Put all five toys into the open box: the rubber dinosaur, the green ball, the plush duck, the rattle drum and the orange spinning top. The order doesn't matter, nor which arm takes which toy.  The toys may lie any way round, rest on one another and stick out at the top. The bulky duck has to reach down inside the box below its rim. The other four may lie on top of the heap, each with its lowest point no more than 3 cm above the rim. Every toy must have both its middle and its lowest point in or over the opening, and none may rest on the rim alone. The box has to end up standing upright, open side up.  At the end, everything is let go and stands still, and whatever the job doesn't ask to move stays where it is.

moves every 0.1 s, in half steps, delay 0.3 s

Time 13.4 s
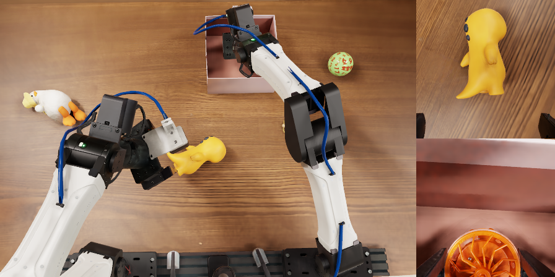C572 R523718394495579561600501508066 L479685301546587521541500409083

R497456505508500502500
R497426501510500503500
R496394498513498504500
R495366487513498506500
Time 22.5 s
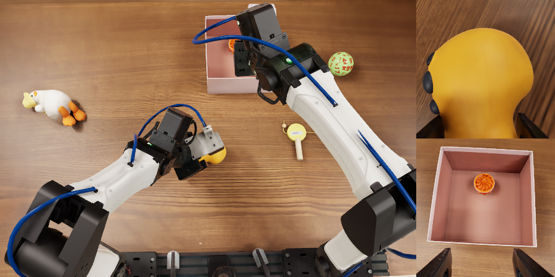C572 R527670352495579561600500508047 L498715308545587520540500409050

R551526445493500501500
R545526453491500500500
R543528452491498500500
R547532445491498500500
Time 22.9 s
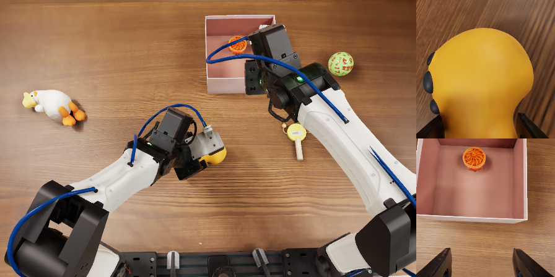C572 R534675344496582557600501506047 L498715308546587520540500408050

R556538436489498499500 L504474506508500497490
R555536438491498500500 L506448512514500494490
R546532447492498498500 L507420517514496494490
R539530452494498499500 L510398525513492491490
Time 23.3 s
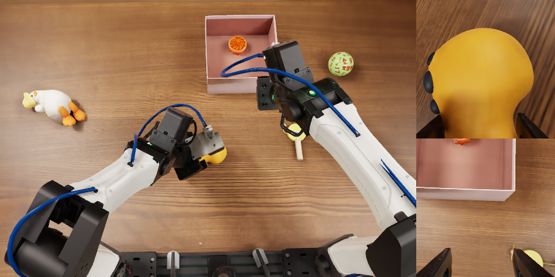C572 R539680337496585552600501506047 L498715308546587520540499408050

R533526458494498499500 L512398530511490492490
R535524459494498499500 L520414545508482488490
R535524459494498499500 L528428558504474487490
R533524460494498499500 L528442558502472487490
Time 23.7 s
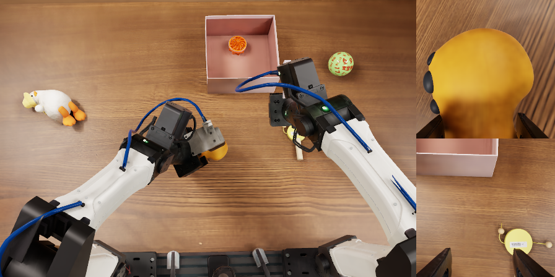C572 R546686329497588547600500505047 L499703309548585522542500409050

R531526459494498499500 L530462561497468488490
R532526458494496499500 L531476564493464488490
R527524462496496500500 L526484557494466490490
R526522464496498500500 L528478567496464489490
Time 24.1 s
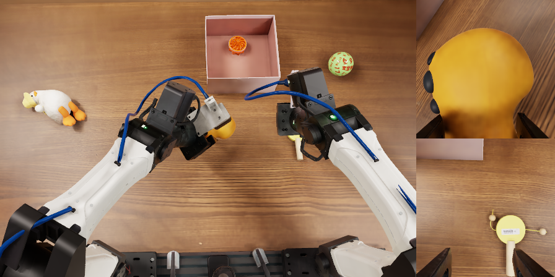C572 R551689325498590544600500504047 L504693319552580530552498414050

R527524462494498499500 L531474573496462489490
R525520467 L526480566500466491490
R525522466496498500500 L526480566498464490490
R526524464494498499500 L528480571498462490490
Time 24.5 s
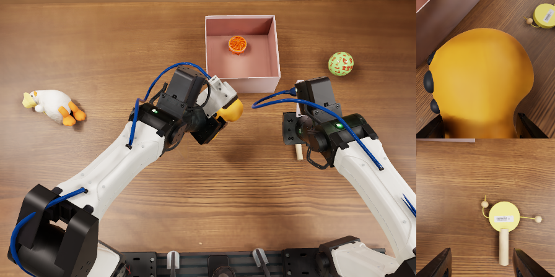C572 R554692320498591541600500504047 L509690329552578534564490424050

R522520468 L522484560499468493490
R519520469 L521484561500466491490
R521522466496496500500 L525482568498464490490
R524524465494498499500 L531480579499460488490
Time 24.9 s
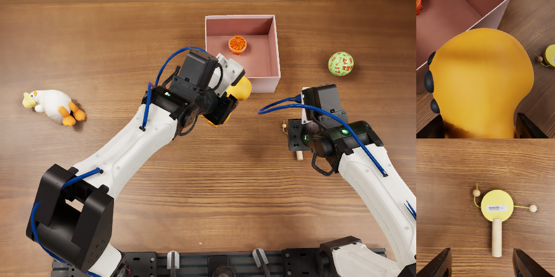C572 R557695317499592539600500504047 L515687338551576540574485434050

R523522467496498500500 L531482579497460488490
R520520468496496500500 L529486574496460489490
R519518469 L526488570496460489490
R516518472496496500500 L523490567498462490490
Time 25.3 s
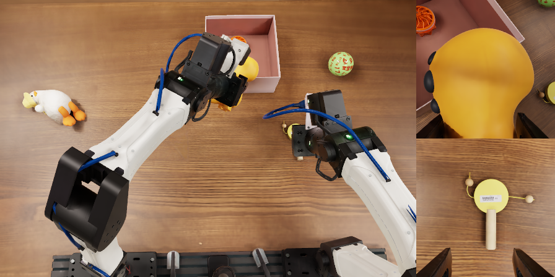C572 R560697314499593537600499504047 L520684349550573546581478446050

R515518474 L522490564498462490490
R511516477 L520492561497464492490
R508512479 L519492558497464492490
R506510483 L516494554499468493490
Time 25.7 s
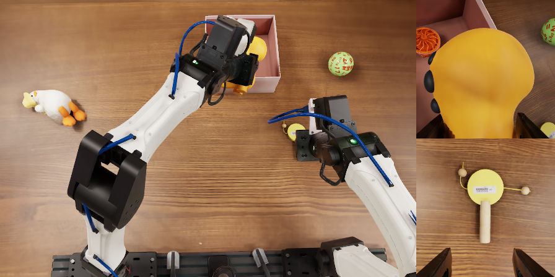C572 R562699312499594535600499505047 L526682360548571551587470460050

R506508483 L514494553499468493490
R506508483 L514496549498470495490
R506510483 L513496546500472496490
R505508489 L510496543502474496490
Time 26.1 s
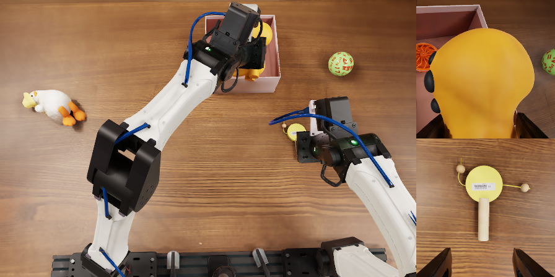C572 R562699311499594535600499505047 L530681368545570555589464473050

R503504493 L509496537502476496490
L502500528501480498490
L503500526502482501490
L504502524502484501490
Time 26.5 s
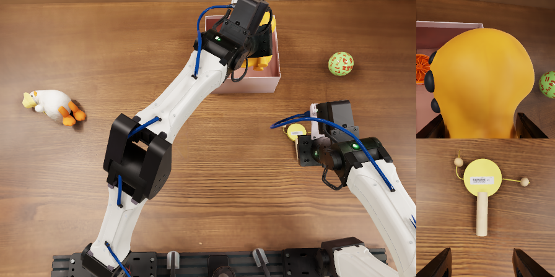C572 R563700309498594534600500505047 L533680374542569558590460483050

L503500521504486502490
L502502519502486501490
L501502521502486501490
L502502519504486502490
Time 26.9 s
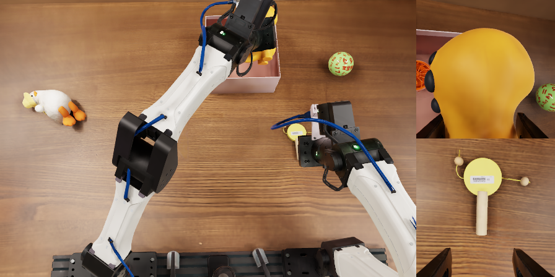C572 R563700309498594535600500506047 L535680377541569560590458487050

L500504518503486504490
L500504518503486504490
L501504516503488504490
L497504512503490504490
